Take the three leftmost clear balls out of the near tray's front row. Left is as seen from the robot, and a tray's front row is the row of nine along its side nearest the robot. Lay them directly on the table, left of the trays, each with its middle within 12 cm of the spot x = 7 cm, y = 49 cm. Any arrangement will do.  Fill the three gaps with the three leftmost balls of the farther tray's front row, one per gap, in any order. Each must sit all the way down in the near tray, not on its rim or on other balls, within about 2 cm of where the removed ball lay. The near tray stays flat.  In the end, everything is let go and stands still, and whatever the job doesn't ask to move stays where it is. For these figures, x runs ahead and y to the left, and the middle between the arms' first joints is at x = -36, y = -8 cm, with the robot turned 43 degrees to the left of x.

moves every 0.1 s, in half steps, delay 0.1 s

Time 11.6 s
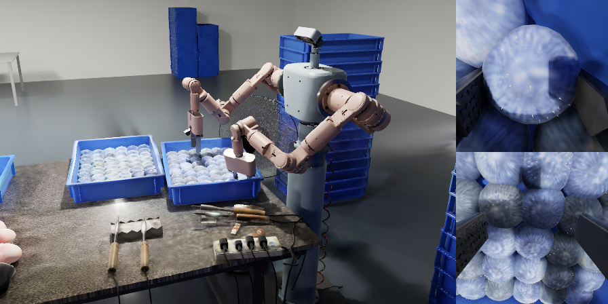C520 R459687774499600499466501594082e494653809 L519710713512592538588508453063e556648632

hold
L500464500
L498430499
L496424499
L496434499
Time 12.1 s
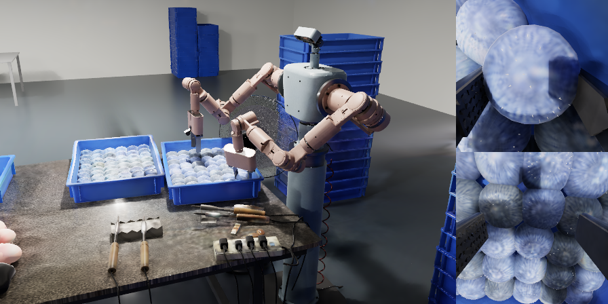C520 R459687774499600499466501594082e494653809 L519702713512592538588508453063e554645631

L498438499
L498438499
L482432480
L467426462
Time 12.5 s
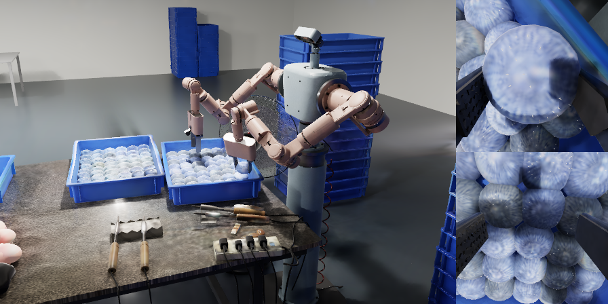C520 R459687774499600499466501594082e494653809 L519691713513591538588508453063e549638629

L460424453
L460424451
L474454471
L491484490
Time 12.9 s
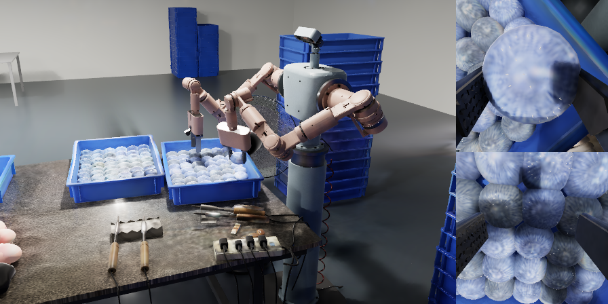C520 R459687774499600499466501594082e494653809 L512675704512591539588508453063e544628625

hold
hold
L487500495502492501500e501504496
L447502481501472503500e501504492
L399504456499448502500e502504488
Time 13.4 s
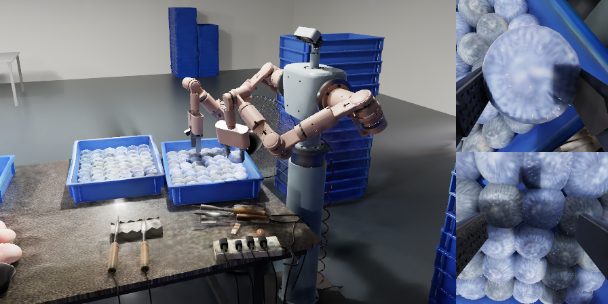C520 R459687774499600499466501594082e494653809 L508674703510592539590509457063e544627624

L359506426499428502500e503504486
L335510392501412503500e505508481
L329518356501402503500e506510477
L341528324500396500500e506510477
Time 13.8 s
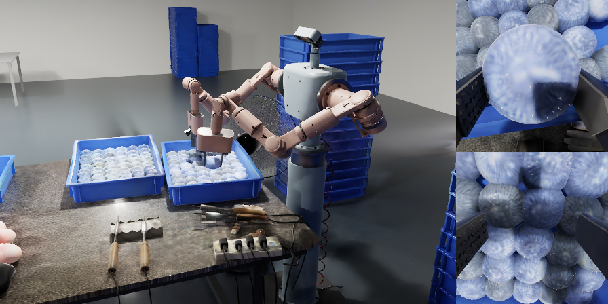C520 R459687774499600499466501594082e494653809 L479676685487591538599509512063e545628621

L365536305501398498500e506508479
L396540302501406498500e506508479
L427542311499416497500e507508481
L455540338499430497500e506506485
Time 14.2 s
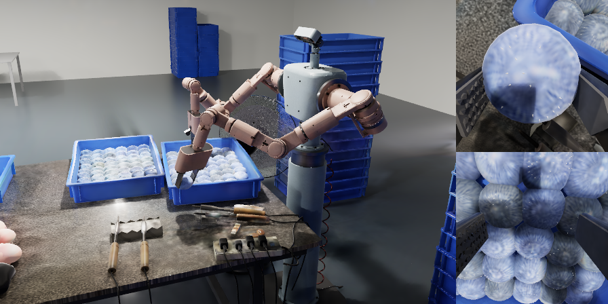C520 R459687774499600499466501594082e494653809 L453684646466592521567508574063e546630616

L476532376498450499500e504506489
L489520426498472499500e503504492
L496508471500488500500e501500498
L500500496
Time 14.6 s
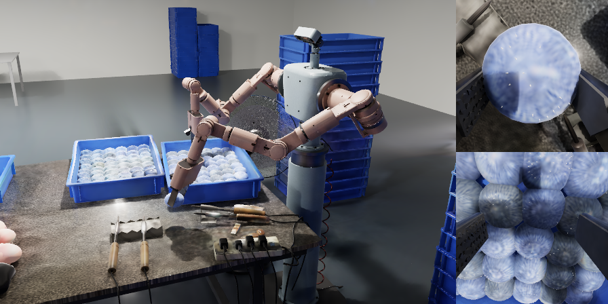C520 R459687774499600499466501594082e494653809 L449689624463592508540508591063e547631614

hold
hold
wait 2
L498526499e502504501
L496584500e509522505
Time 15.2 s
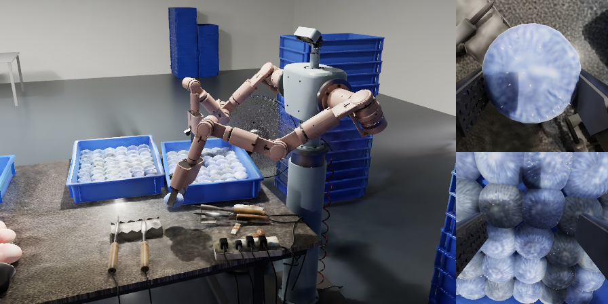C520 R459687774499600499466501594082e494653809 L448689624462592508539508592063e548632614

L500628500e514534507
L509614499e515530506
L508554501e508514503
L502514501
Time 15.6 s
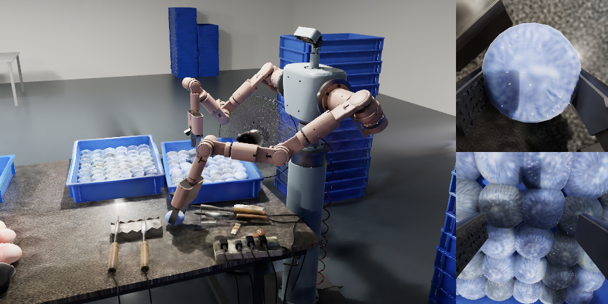C520 R459687774499600499466501594082e494653809 L449710624463592508539507592063e550637615

hold
hold
hold
hold
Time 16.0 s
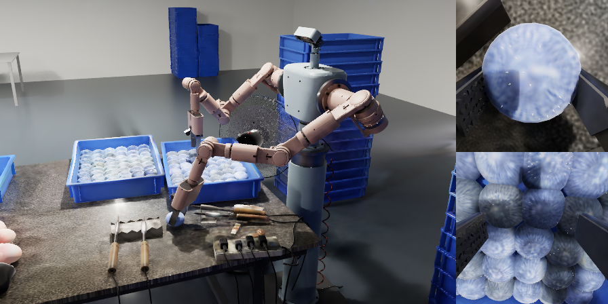C520 R459687774499600499466501594082e494653809 L449710624462592508539508592063e550638615

L502504501
L503508499
L503506499499500497514
L500502500498500499514e497494490
L501502498500500500506e500498489
hold
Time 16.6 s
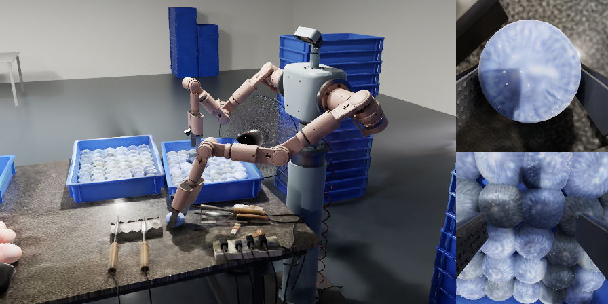C520 R459687774499600499466501594082e494653809 L449711624463592508539508592076e550637615

hold
hold
L509458499
L518414498
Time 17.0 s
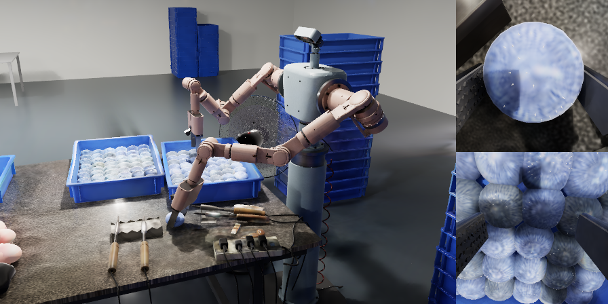C520 R459687774499600499466501594082e494653809 L449710624463592508539508592076e550637614

L510406497
L503418499e488470468
L510428512500500500495e493478467
L524438522497502501495
